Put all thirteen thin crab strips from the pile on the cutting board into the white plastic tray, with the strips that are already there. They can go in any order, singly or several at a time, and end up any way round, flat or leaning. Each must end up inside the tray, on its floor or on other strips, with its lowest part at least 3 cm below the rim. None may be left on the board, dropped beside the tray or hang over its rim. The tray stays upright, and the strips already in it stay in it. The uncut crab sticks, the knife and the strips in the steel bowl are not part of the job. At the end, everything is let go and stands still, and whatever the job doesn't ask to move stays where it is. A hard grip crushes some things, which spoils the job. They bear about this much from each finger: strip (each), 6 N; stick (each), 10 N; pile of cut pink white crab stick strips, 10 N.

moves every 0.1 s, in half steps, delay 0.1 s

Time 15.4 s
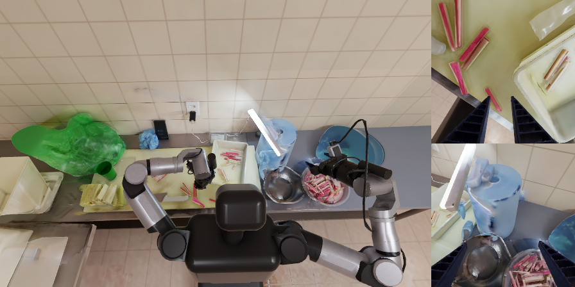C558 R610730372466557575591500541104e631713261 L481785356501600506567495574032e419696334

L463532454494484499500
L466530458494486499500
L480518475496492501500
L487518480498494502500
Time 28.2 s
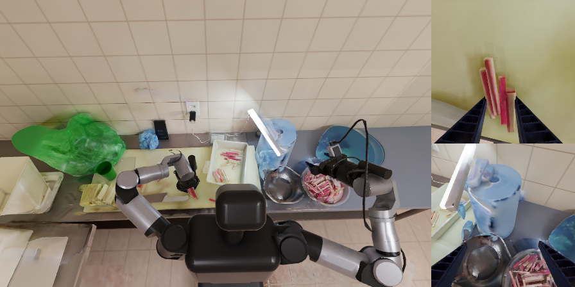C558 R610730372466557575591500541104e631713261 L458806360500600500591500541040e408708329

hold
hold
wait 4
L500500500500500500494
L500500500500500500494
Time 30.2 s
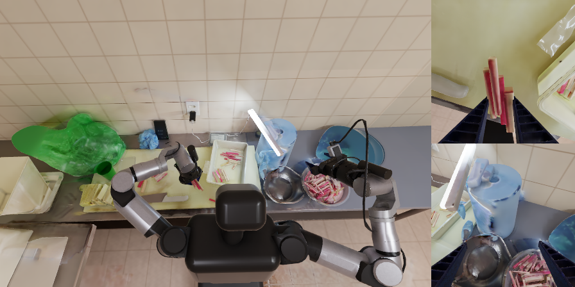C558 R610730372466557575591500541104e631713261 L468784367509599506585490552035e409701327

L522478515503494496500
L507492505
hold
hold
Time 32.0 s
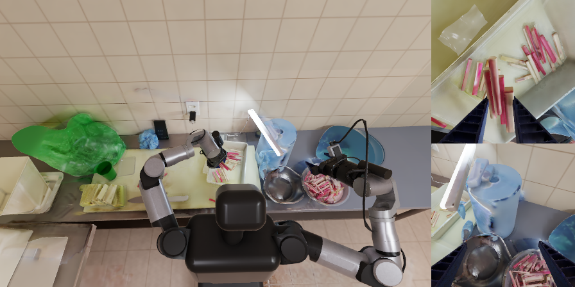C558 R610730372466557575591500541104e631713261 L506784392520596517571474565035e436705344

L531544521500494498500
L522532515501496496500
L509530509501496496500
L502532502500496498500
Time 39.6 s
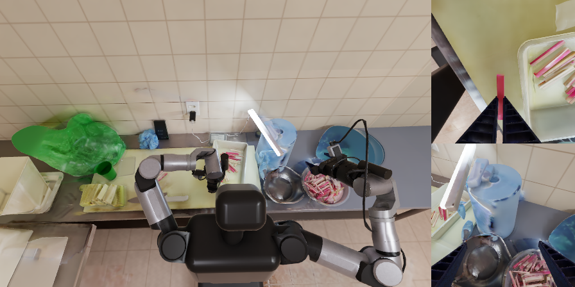C558 R610730372466557575591500541104e631713261 L496783357499600500533501594009e433695340

L503492509
hold
hold
L503498519500500498500
L508498538503498496500
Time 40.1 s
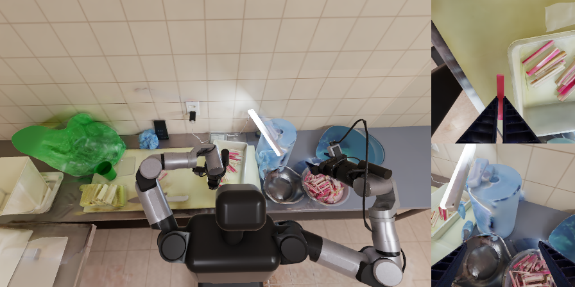C558 R610730372466557575591500541104e631713261 L497782359500600500533500594009e434695341

L514506555
L516512565503500496500
L510510554
L506526543502496498500
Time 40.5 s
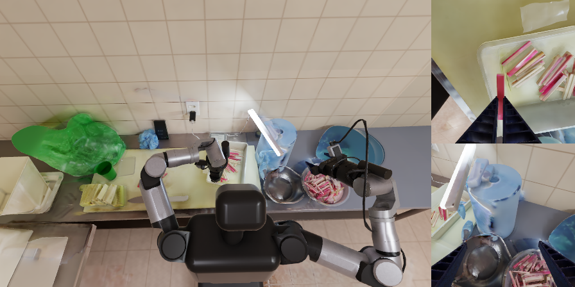C558 R610730372466557575591500541104e631713261 L500783371503600502533497594009e438699343

L506538537
L504540529500498498500
L503528523
L500526512
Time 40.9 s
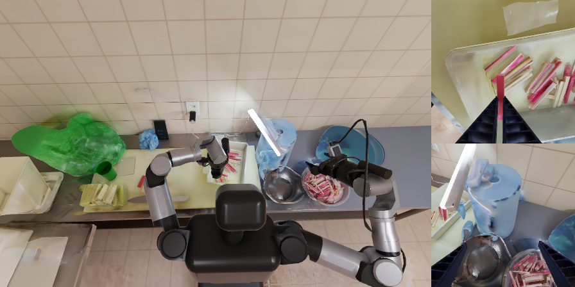C558 R610730372466557575591500541104e631713261 L501790378504600503531496595009e440703345

L501524506502500500500
L500524502
L500520500
L500516500500500498500
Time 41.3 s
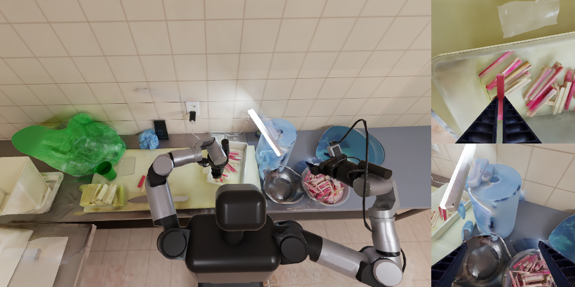C558 R610730372466557575591500541104e631713261 L501794379504600504531495595009e441705346

L500512502
L496512499
L498512502
L498512500
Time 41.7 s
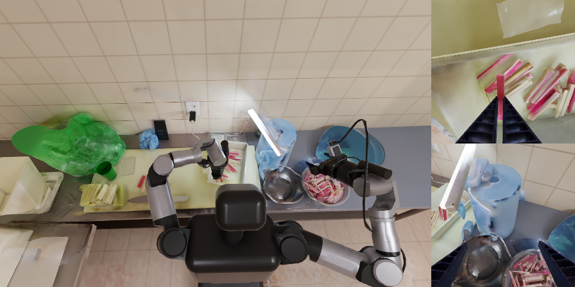C558 R610730372466557575591500541104e631713261 L501796379505600504531494595009e441706346

L500510500
L498506500500500500511
L500504500500500500511
L498502500502500500507
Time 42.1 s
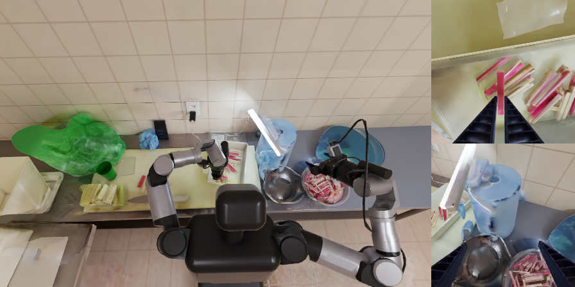C558 R610730372466557575591500541104e631713261 L501797379505600504531494595015e441707346

hold
hold
hold
hold
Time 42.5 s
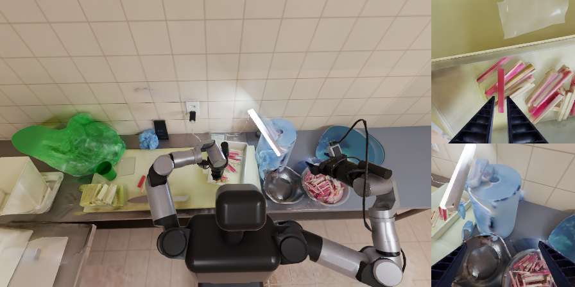C558 R610730372466557575591500541104e631713261 L501798379505600505531494595019e440706346

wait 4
L500480500
L498460500
L486436496
L475424490
L464426486
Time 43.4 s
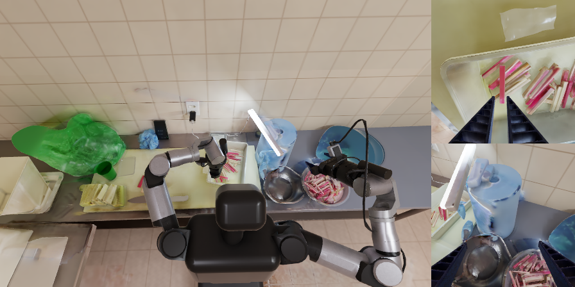C558 R610730372466557575591500541104e631713261 L497786378505600505531494595019e436701343

L454432481
L458448482
L468462485
L483482489
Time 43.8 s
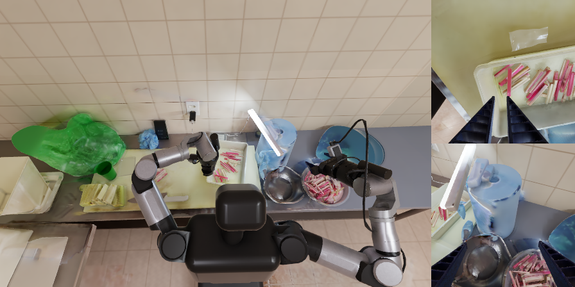C558 R610730372466557575591500541104e631713261 L489776375505600505531494595019e429696339

L496494497
hold
hold
hold
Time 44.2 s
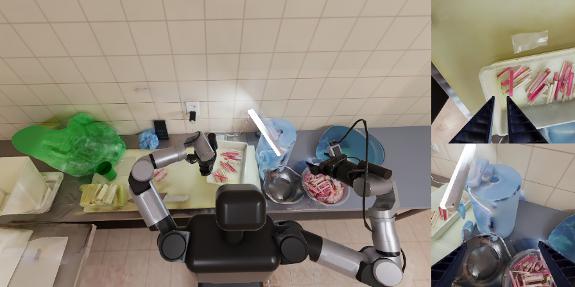C558 R610730372466557575591500541104e631713261 L488774375505600505531493595019e427695338

hold
hold
hold
hold
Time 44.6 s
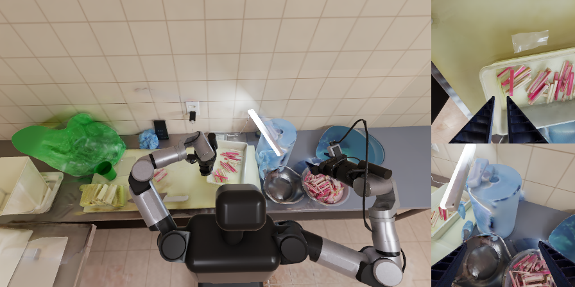C558 R610730372466557575591500541104e631713261 L488774375505600505531494595019e427695338

hold
hold
hold
hold
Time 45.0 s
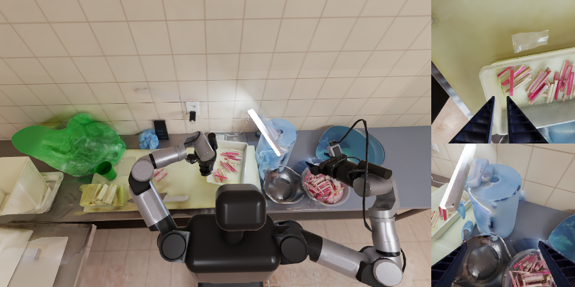C558 R610730372466557575591500541104e631713261 L488774375505600505531494595019e427695338

hold
hold
hold
hold
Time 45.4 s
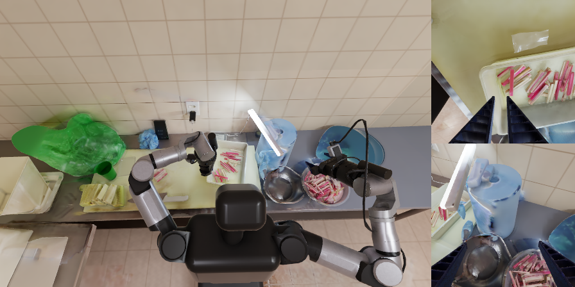C558 R610730372466557575591500541104e631713261 L488774375505600505531494595019e427695338

done
